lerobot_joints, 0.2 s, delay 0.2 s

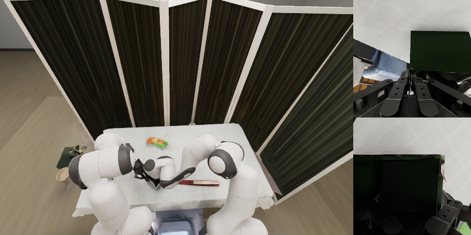R joints -3 36 53 -129 -66 133 -1, 351 128 33, 21 -14 -97, 79 -56 25, 85. L joints 20 13 -6 -141 -28 107 -65, 307 219 95, -50 -61 -62, 79 -61 -5, 4. Camera -107 33 1150, 70 0 -72, 2 -100 3
{"right_j1.pos": -3.4, "right_j2.pos": 35.9, "right_j3.pos": 52.7, "right_j4.pos": -129.4, "right_j5.pos": -66.5, "right_j6.pos": 133.4, "right_j7.pos": -0.8, "right_grip.pos": 100, "left_j1.pos": 19.7, "left_j2.pos": 13.1, "left_j3.pos": -5.7, "left_j4.pos": -141.0, "left_j5.pos": -27.8, "left_j6.pos": 106.6, "left_j7.pos": -64.8, "left_grip.pos": 5}

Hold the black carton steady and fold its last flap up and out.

{"right_j1.pos": -1.4, "right_j2.pos": 33.8, "right_j3.pos": 51.6, "right_j4.pos": -129.8, "right_j5.pos": -68.2, "right_j6.pos": 130.8, "right_j7.pos": 1.8, "right_grip.pos": 100, "left_j1.pos": 19.7, "left_j2.pos": 14.2, "left_j3.pos": -5.8, "left_j4.pos": -140.9, "left_j5.pos": -28.6, "left_j6.pos": 107.3, "left_j7.pos": -64.1, "left_grip.pos": 0}
